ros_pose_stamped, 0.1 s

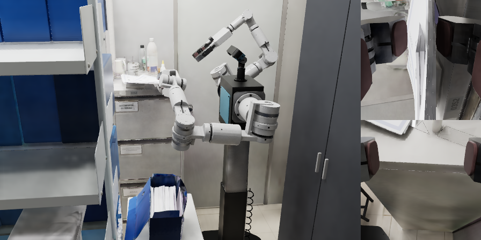R 174 -513 760, 78 1 -63, 1 -100 0, 101. L 434 -312 643, 22 -96 -19, 3 20 -98, 41. Camera 517 1777 1149, -10 -93 -34, -99 10 0
right_pose: {position: {x: 0.1737, y: -0.5129, z: 0.7602}, orientation: {x: -0.903, y: -0.005, z: -0.430, w: 0.004}}
right_gripper: {position: 0.1010}
left_pose: {position: {x: 0.4335, y: -0.3117, z: 0.6430}, orientation: {x: -0.060, y: 0.768, z: -0.630, w: 0.096}}
left_gripper: {position: 0.0411}

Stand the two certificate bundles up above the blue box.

right_pose: {position: {x: 0.1733, y: -0.5102, z: 0.7602}, orientation: {x: -0.903, y: -0.005, z: -0.430, w: 0.004}}
left_pose: {position: {x: 0.4315, y: -0.3140, z: 0.6427}, orientation: {x: -0.059, y: 0.768, z: -0.630, w: 0.098}}
left_gripper: {position: 0.0405}
